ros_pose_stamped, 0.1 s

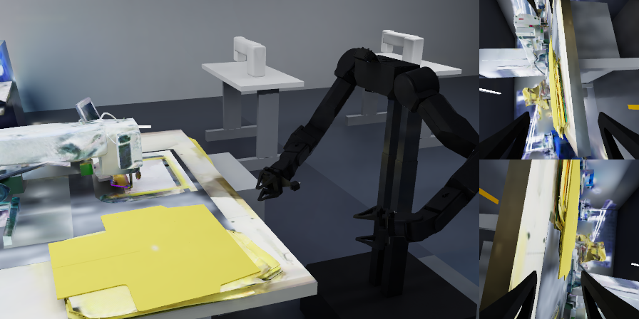R 671 123 68, 82 51 -26, 22 13 97, 47. L 481 461 63, 78 -60 -16, -14 9 -99, 73. Base. Camera 1310 1689 811, -32 -88 -34, -94 34 0
right_pose: {position: {x: 0.6709, y: 0.1229, z: 0.0679}, orientation: {x: 0.386, y: 0.693, z: 0.532, w: 0.295}}
right_gripper: {position: 0.0473}
left_pose: {position: {x: 0.4806, y: 0.4611, z: 0.0634}, orientation: {x: -0.341, y: 0.682, z: -0.582, w: 0.282}}
left_gripper: {position: 0.0735}
base: {forward: 0.0000, left: 0.0000, turn_left: 0.000}

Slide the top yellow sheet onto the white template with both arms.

right_gripper: {position: 0.0477}
left_pose: {position: {x: 0.4805, y: 0.4611, z: 0.0633}, orientation: {x: -0.342, y: 0.682, z: -0.582, w: 0.281}}
left_gripper: {position: 0.0743}
base: {forward: 0.0098, left: -0.0009, turn_left: 0.000}
